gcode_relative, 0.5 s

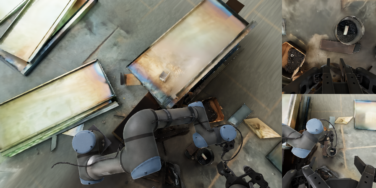R 370 -309 605, 47 2 -89, 2 -100 -1, 88. L 510 -231 191, -2 -2 -100, -100 -7 2, 25. Camera 165 15 1511, 19 18 -97, 70 -72 0

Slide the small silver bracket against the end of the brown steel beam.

T2 G91 G1 X44.5 Y167.8 Z121.2 A-3.0 B0.4 C1.4 S24.7
